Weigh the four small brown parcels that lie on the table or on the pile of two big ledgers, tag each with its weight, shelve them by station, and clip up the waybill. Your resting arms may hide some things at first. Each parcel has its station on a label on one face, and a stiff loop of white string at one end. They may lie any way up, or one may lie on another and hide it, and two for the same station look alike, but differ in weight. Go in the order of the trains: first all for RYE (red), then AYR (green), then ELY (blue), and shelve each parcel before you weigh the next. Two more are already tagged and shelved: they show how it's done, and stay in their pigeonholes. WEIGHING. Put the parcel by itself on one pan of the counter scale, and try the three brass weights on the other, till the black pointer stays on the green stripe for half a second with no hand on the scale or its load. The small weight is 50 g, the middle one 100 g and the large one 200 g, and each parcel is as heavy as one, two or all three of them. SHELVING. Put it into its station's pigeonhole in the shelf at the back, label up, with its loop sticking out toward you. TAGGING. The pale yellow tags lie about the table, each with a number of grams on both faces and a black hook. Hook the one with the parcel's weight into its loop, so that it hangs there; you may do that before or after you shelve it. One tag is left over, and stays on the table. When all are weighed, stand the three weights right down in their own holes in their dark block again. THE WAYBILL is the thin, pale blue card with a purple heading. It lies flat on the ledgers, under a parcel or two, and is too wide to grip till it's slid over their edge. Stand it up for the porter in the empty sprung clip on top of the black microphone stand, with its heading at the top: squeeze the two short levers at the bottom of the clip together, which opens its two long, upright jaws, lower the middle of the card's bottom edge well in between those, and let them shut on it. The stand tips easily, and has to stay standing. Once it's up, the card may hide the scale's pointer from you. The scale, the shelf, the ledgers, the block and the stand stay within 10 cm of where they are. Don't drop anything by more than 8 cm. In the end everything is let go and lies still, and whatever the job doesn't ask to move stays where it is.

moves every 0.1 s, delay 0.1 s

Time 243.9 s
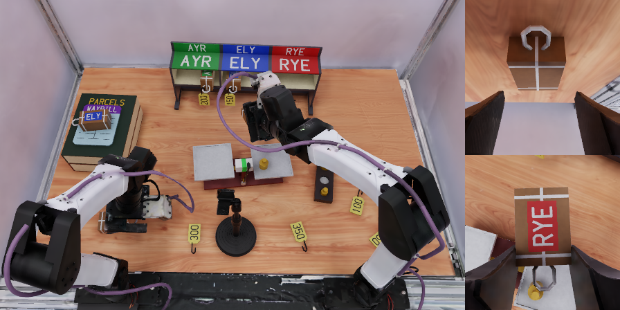C560 R518699392473558577595501532052 L418729335473596495509498400073

R551520553502537498490
R532510548503525498490
R522500539504515499490
R518493524504509499490
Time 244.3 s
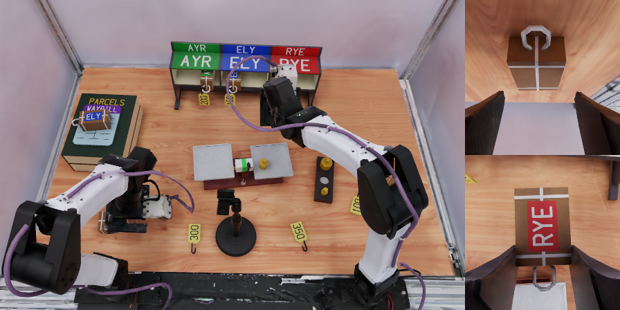C560 R529708406498560580600501502052 L418729335473596495509498400073

R517490514504507498490
R515491508504506498490
R514493506503506498490
R514494505503506498490
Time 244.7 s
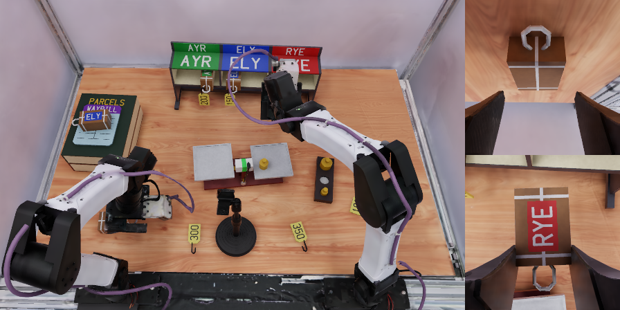C560 R530707410499559580600501500052 L418729335473596495509498400073

R514494505503506498490
R513494505503505498490
R511495504503504498490
R506496503502502499490
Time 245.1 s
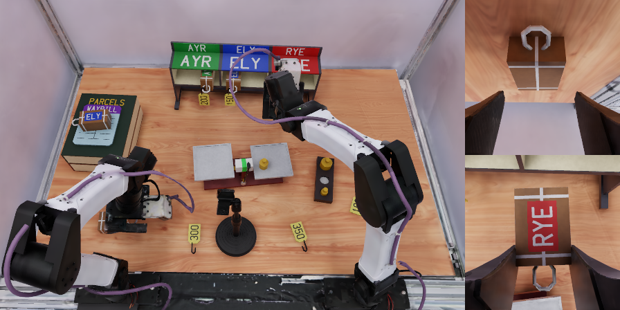C560 R532707410503559581600500497052 L418729335473596495509498400073

R502496501
R499497500
R498497500
R498497500
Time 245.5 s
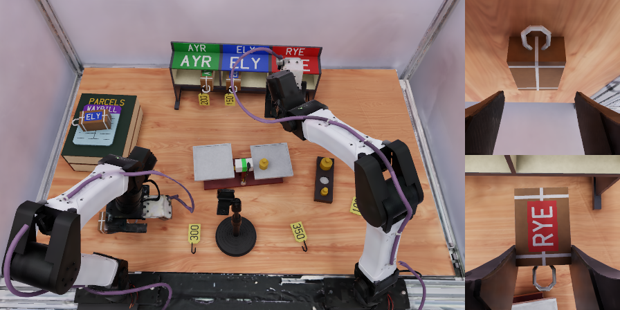C560 R533707411505558581600499495052 L418729335473596495509498400073

R499497500
R499498500
R499498499
hold
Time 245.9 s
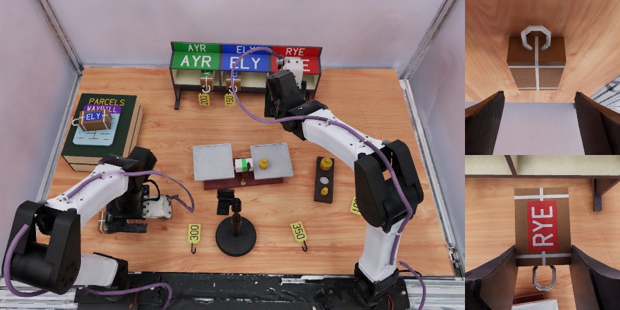C560 R533706411505557582600499495052 L418729335473596495509498400073

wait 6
R501502506500501500490
R502505514
R503507520499503500490
R503509526499503500490
R502513526499503500490
R502520520497503499490
